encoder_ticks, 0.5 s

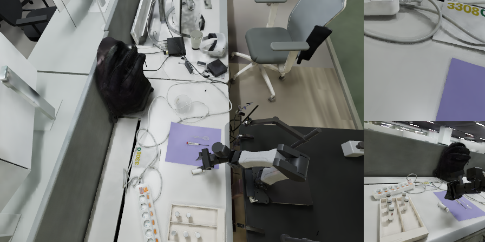R joints -22 84 26 22 -25 -25, 335 -78 81, 84 12 -53, 21 -97 12, 39. Camera 415 208 1155, 2 -45 -89, -100 -6 0
1794,3007,2344,2297,1761,1761,39

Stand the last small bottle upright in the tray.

1778,3223,2251,2604,1674,1809,39
